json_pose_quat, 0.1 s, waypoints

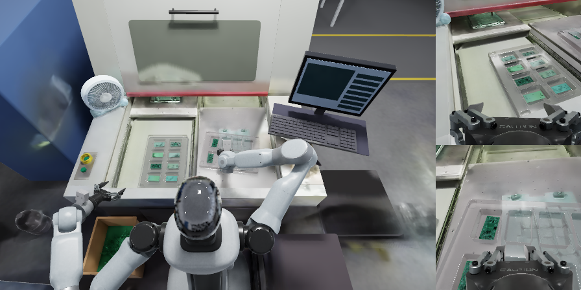R 568 -100 68, 69 1 -72, -2 -100 -4, 32. L 297 457 148, 76 -28 -59, -36 -93 -3, 101. Camera -192 -49 1239, 56 -1 -83, 0 -100 1
{"right": {"position": [0.568, -0.100, 0.068], "rotation": [0.015, -0.928, 0.019, -0.371], "gripper": 0.032}, "left": {"position": [0.297, 0.457, 0.148], "rotation": [0.072, 0.874, -0.168, 0.449], "gripper": 0.101}}

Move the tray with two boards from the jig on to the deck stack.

{"right": {"position": [0.538, -0.136, 0.059], "rotation": [-0.024, -0.937, 0.061, -0.342], "gripper": 0.033}}
